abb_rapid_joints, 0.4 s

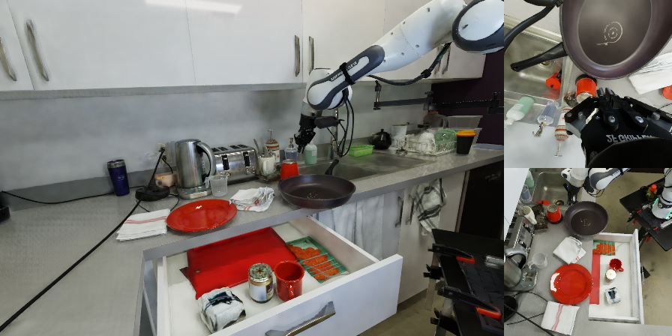R joints -14 19 -7 -98 3 137 -3, 685 -256 190, 29 -12 -95, 33 95 -1, 12. Camera 359 699 381, 51 -82 -25, -86 -51 -7
MoveAbsJ [-14.3,19.5,-7.0,-98.4,2.9,136.7,-2.9], vmax, fine, tool0;
g_MoveTo 12.2;

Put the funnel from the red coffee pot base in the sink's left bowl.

MoveAbsJ [-20.1,45.7,-7.2,-57.4,6.2,122.4,-2.3], vmax, fine, tool0;
g_MoveTo 11.7;
